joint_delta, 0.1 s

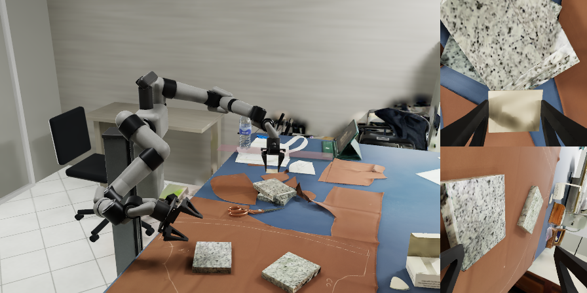R joints 38 42 85 -99 2 -56 -72, 301 -566 112, 86 6 -50, 50 3 86, 90. L joints -72 16 -60 -78 11 48 -69, 567 -36 90, -1 -30 -95, -100 -2 2, 49. Torso joints 704. Base. Camera 480 -1690 793, -8 94 -34, 100 8 0

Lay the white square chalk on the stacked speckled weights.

L497446507541484513498496 B500500501
